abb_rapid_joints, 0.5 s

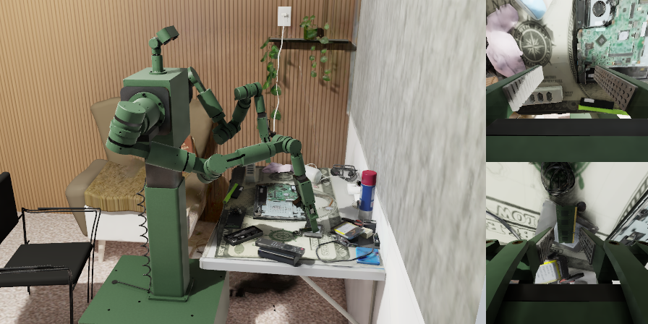R joints 158 -109 44 30 31 -80 19, 621 -158 26, 24 9 -97, -33 94 0, 43. L joints -120 -90 132 -119 -19 133 -53, 428 294 134, 17 0 -98, -1 -100 0, 81. Camera 516 -1776 874, -10 93 -34, 99 10 0
T_ROB_R: MoveAbsJ [158.2,-108.7,44.4,29.9,30.8,-79.5,19.2], vmax, fine, tool0;
T_ROB_R: g_MoveTo 43.0;
T_ROB_L: MoveAbsJ [-120.5,-89.7,132.5,-118.8,-18.8,132.7,-53.4], vmax, fine, tool0;
T_ROB_L: g_MoveTo 81.5;

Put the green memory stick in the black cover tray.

T_ROB_R: MoveAbsJ [157.7,-108.5,44.2,31.2,30.2,-79.7,20.1], vmax, fine, tool0;
T_ROB_R: g_MoveTo 27.0;
T_ROB_L: g_MoveTo 83.1;
